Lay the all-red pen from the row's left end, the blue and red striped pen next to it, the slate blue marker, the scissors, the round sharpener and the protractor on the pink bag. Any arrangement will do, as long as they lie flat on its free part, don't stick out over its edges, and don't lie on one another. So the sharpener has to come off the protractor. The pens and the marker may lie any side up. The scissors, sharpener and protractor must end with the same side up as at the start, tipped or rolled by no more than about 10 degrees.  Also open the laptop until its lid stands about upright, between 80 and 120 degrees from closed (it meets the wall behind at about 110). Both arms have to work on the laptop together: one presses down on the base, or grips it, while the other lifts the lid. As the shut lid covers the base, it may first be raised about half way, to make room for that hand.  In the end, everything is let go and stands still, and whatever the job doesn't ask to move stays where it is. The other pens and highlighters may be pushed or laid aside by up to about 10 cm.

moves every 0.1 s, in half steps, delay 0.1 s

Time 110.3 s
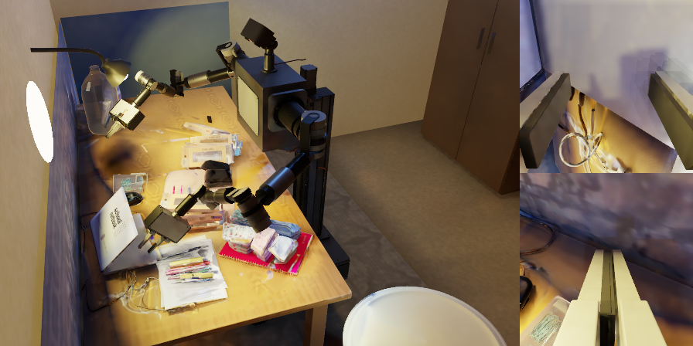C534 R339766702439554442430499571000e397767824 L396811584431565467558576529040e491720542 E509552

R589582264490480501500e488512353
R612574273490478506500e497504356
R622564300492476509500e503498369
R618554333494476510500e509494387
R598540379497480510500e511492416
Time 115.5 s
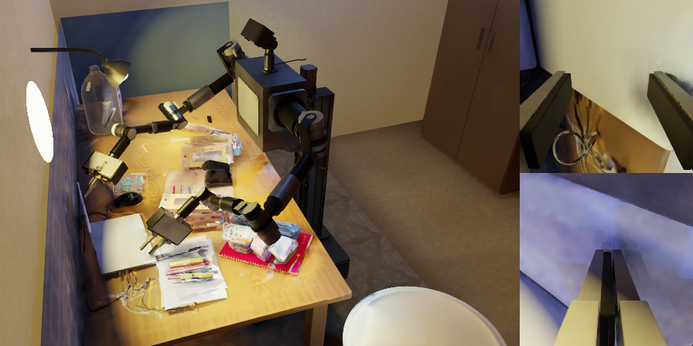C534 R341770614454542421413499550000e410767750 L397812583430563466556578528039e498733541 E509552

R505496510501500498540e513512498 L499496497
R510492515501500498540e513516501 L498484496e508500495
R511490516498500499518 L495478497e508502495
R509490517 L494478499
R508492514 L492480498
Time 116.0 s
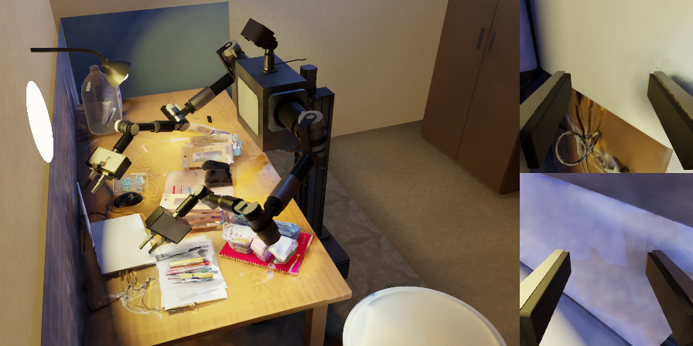C534 R343768618455542421413500550040e412771752 L396811584431565467558576529039e499733540 E509552

R509476517 L504448500
R509456520 L516414505
R505470510e503500495 L508442502
R501492503e507502492 L500484500
hold
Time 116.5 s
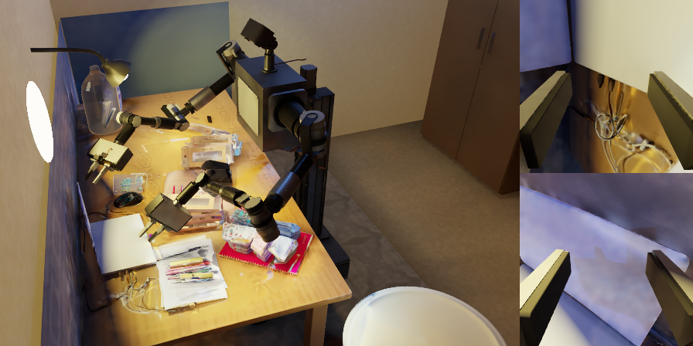C534 R344761623454541422414500551040e412771754 L398798584431564467557577529039e500727538 E509552

hold
hold
hold
hold
hold
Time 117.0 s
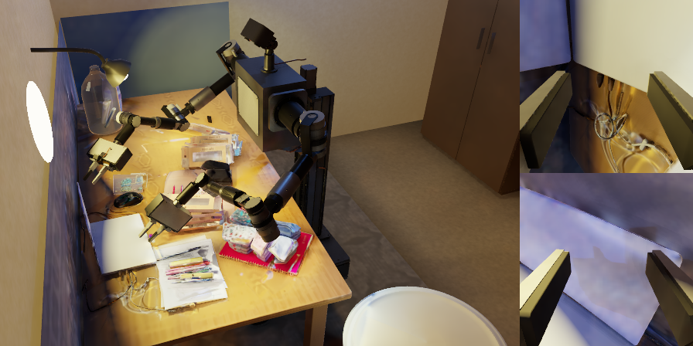C534 R343762623454541422414500551040e412772754 L398798584431564467558577529039e500727538 E509552

hold
hold
hold
hold
hold
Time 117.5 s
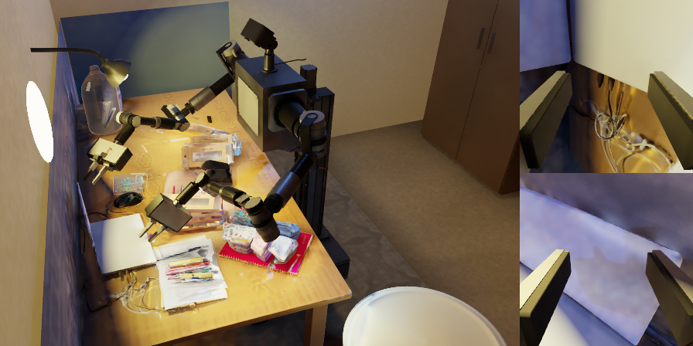C534 R343762623454541422414500551040e412772754 L398798584431564467558577529039e500727538 E509552

hold
hold
hold
hold
hold
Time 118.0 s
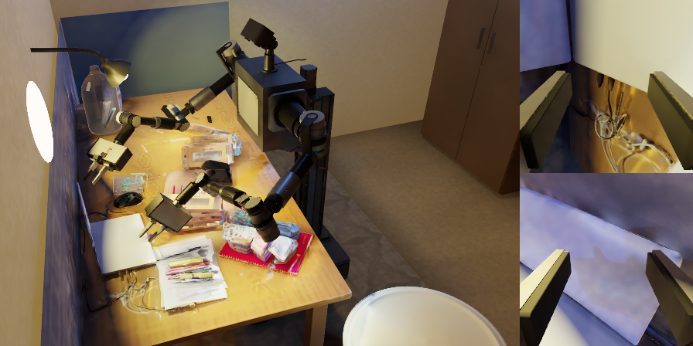C534 R343762623454541422414500551040e412772754 L398798584431564467558577529039e500727538 E509552

done
